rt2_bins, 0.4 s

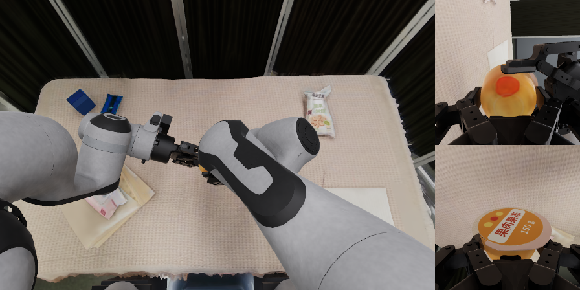R 381 -14 193, 13 55 -83, -97 22 0, 64. L 382 -12 189, -21 -93 -30, -7 -30 95, 69. Camera 162 -36 873, 37 0 -93, -1 -100 0

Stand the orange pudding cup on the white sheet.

0 116 89 117 107 138 125 185 138 175 145 128 127 128 0
